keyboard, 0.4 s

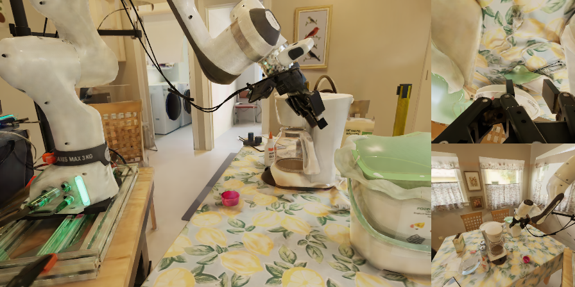R 260 132 629, 56 83 -4, -13 14 98, 38. Camera 383, -1 27 96, 100 4 0

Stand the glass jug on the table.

> a21 f41 w36 i1 q3
